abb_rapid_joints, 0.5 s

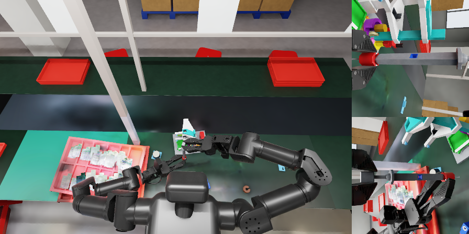R joints -124 -70 112 -138 81 -31 -5, 346 -3 344, 23 83 -51, -96 27 1, 20. L joints -22 68 -70 -128 42 -7 9, 340 4 147, 54 -80 -24, -83 -56 2, 24. Camera -89 12 1319, 53 3 -85, 3 -100 -2
T_ROB_R: MoveAbsJ [-124.4,-69.9,112.2,-138.0,81.4,-30.8,-5.0], vmax, fine, tool0;
T_ROB_R: g_MoveTo 20.1;
T_ROB_L: MoveAbsJ [-22.2,67.9,-69.7,-128.2,41.7,-7.2,8.9], vmax, fine, tool0;
T_ROB_L: g_MoveTo 23.8;

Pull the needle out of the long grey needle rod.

T_ROB_R: MoveAbsJ [-124.4,-69.9,112.2,-138.1,81.3,-30.8,-5.1], vmax, fine, tool0;
T_ROB_R: g_MoveTo 0.0;
T_ROB_L: MoveAbsJ [-29.3,64.6,-65.4,-114.6,45.1,-8.5,-23.6], vmax, fine, tool0;
T_ROB_L: g_MoveTo 0.0;
